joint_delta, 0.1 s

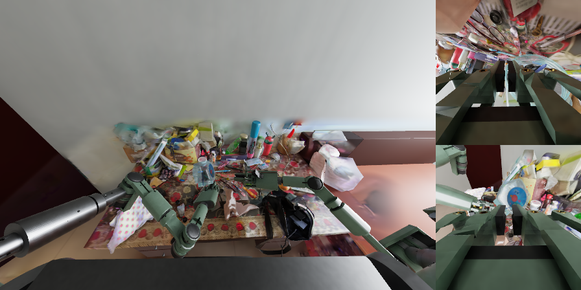R joints 106 -62 -100 -103 88 50 -48, 509 -124 195, 33 89 -32, 94 -35 0, 9. L joints 31 95 18 -100 5 103 41, 526 8 101, 86 -20 -47, 3 94 -33, 4. Torso joints 597. Base. Camera 105 0 732, 79 -2 -62, -1 -100 2

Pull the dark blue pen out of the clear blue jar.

R500500500499500500500507 L501514440500469517480496 B500500500
